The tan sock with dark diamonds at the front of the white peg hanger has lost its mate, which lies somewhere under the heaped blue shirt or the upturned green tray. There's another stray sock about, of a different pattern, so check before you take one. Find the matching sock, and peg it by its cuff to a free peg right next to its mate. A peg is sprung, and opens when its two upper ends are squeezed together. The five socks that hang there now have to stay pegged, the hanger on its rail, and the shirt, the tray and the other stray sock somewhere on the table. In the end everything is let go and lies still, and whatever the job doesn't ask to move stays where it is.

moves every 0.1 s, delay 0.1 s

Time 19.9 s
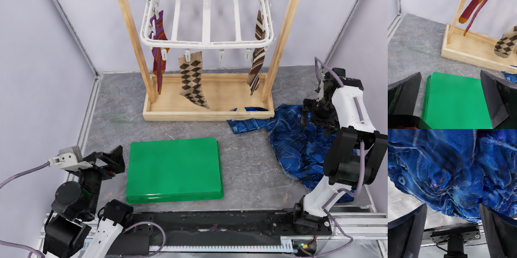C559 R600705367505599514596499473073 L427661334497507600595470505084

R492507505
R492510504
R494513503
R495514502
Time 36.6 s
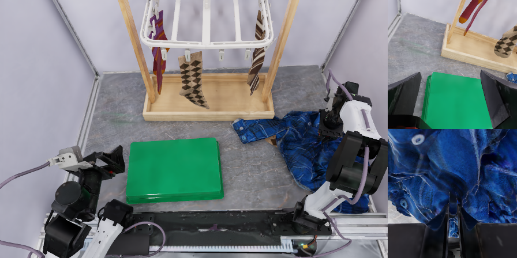C559 R609713363506597522596500473009 L427661334497507600595470505084

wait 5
R501499501
R501499501
R501499501
R501499501
R501498502
R501498501
R501498501501501500540
R501498501501501500540
R501499501501501500538
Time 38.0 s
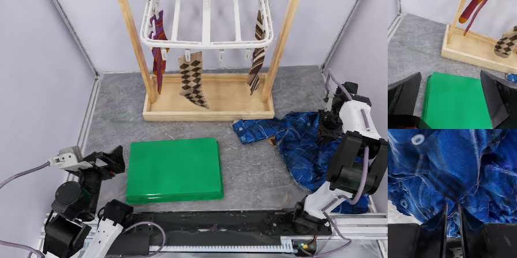C559 R608713363506597522596500474030 L427661334497507600595470505084

R501499501501500500507
hold
hold
hold
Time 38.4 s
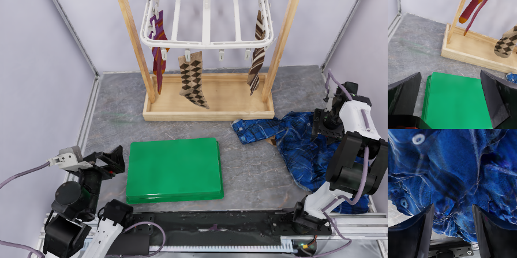C559 R608713363506597522596500474052 L427661334497507600595470505084

hold
R498485500501501501510 L503504505495500500500
R496470498500501501510 L505509511490500500500
R494456496500502501508 L507513516485499500500
R496457499 L506510513487499500500
R489457498501503501509 L505509512487499498500
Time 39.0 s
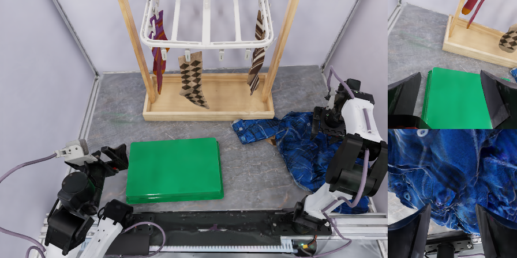C559 R608707362506597522596501473062 L429665337496518598596472509084

R480461494499504503509 L505508512487499497500
R478465495498504504506 L506506512487500496500
R469473497499506504500 L510509514486502496500
R461482496499509505500 L510511513485501495500
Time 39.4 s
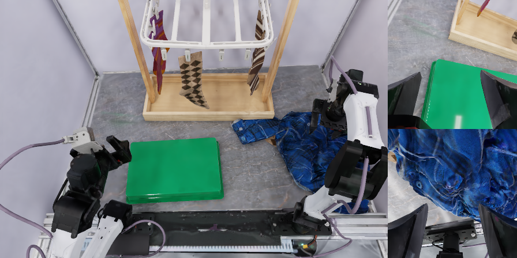C559 R603697362505597522596502472070 L430670342493533594595474516084

R456489497499510505500 L507510512486499494500
R454494498499511506505 L505509512487498494500
R455499498499512506505 L503510511487497493500
R454503497498513506500 L503510511487497493500
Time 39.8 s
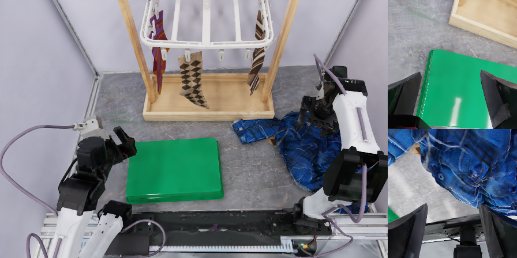C559 R590693362501597523594506468073 L432676347494549587594475521084

R465505496497511504500 L503504508491498494500
R466505498498512504500 L503504508491498494500
R464505499498513504500 L502505507491497493500
R458506499498513505500 L500507509489496493500
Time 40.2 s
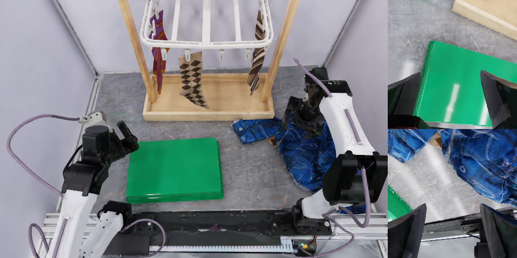C559 R579694361498598522592510462075 L432681349494560580593474526084

R466504501499510504500 L500505507492496494500
R467504502500512503500 L501507507491496493500
R465505503500512503500 L501506506491496493500
R458506503500513504500 L499507508490495492500
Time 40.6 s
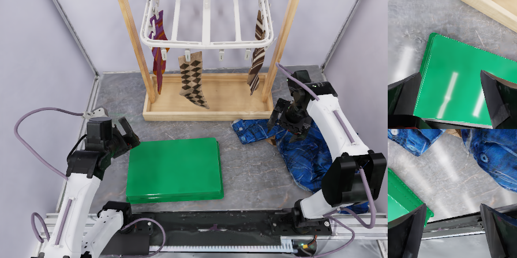C559 R566695360495598520588514455075 L432687352495571570591474534084

R466505503500510503500 L499502507493496493500
R468506505500512503506 L500506506492496493500
R466507505499513503506 L500507505491496492500
R459509505499513503505 L500507506490494492500
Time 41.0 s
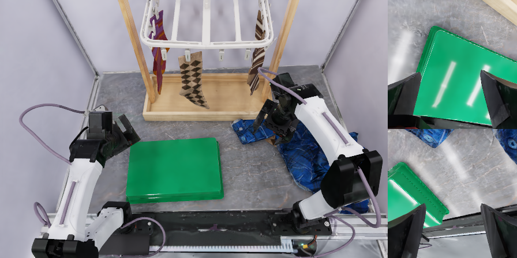C559 R553695359492597521584518449078 L432692354496579561588474541084

R466510505498510502500 L499504506492495493500
R467512507498511502500 L500506505492495493500
R466511509498513502500 L499507504492494492500
R459510509499513502500 L498509505490493491500
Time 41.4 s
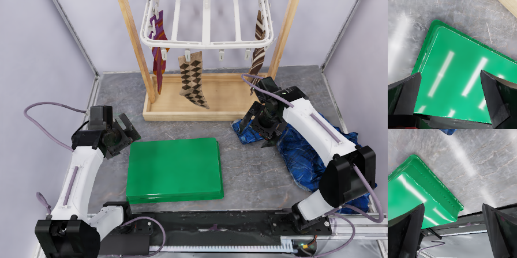C559 R542697358489597520580521444080 L431696356498586551584474547084

R465508509500510502500 L498506504492494492500
R465509512501511502500 L498507504491494492500
R464509515502512503500 L498508504490493491500
R462510515502511502500 L498509505490493490500
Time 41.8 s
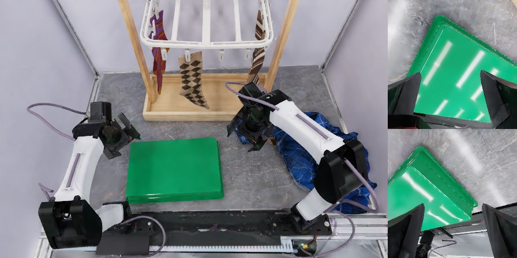C559 R532700356488598518577521439080 L430701357500590543580474554084

R460516514502509502500 L498513504488492489500
R464517516503509502500 L499512502488492489500
R469517518504509502500 L499509503489492490500
R478513517504508501500 L500503502493494492500
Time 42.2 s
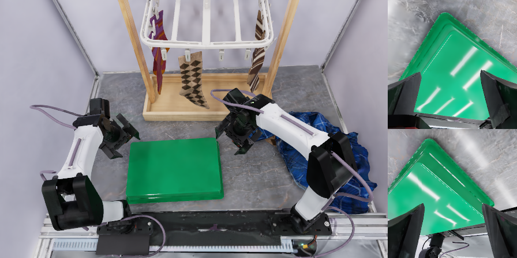C559 R520705356486598517572522434080 L429708359506595530573476564084

R483514515503506500500 L500501500494494493500
R487515512503505499500 L500500500495494493500
R488518510502504499500 L500501500494494493500
R489518508501504498500 L499502500494495494500
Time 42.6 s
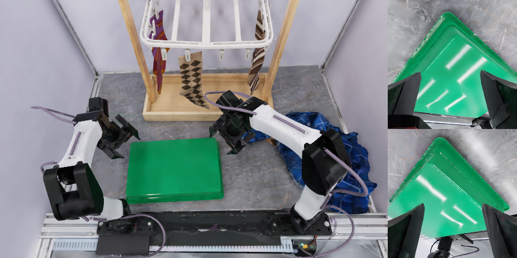C559 R515708359484597520568526432080 L428711360510597524568476569084

R492519507500504497500 L500500499495496495500
R494520506500504497500 L500498500496496495500
R495519506500503497500 L500497500496496495500
R495519505500503497500 L500498500496496495500
